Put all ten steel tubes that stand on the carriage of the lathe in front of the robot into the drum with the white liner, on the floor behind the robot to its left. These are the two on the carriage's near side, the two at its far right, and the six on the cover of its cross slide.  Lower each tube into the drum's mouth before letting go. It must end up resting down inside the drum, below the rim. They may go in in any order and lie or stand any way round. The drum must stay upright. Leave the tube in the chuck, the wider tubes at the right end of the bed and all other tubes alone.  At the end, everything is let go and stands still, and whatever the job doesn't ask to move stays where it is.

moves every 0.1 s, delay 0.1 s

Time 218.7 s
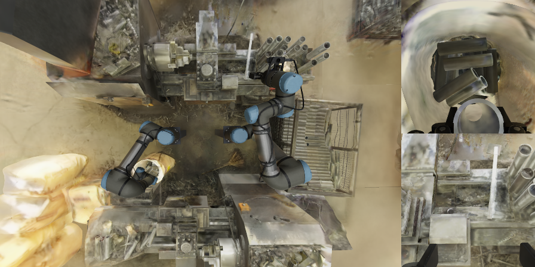C592 R585698334498587550600501502088 L343875119494600494421500561045

L501577506
L502550505
L501522503
L500505500
hold
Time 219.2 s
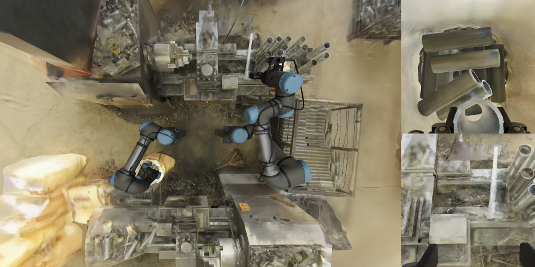C592 R585698334498587550600501502088 L343901121494600494421499561045

hold
hold
L500499499499500500540
L500499499499500500540
L500499499500500500540
L500500501500500500536
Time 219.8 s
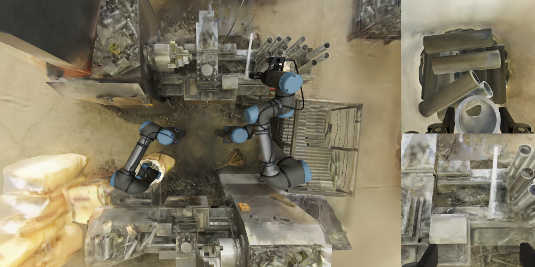C592 R585698334498587550600501502088 L343901121494600493421500561057

L500491500500500500523
L500482499499500500511
L500468500
L500460500
L500449501
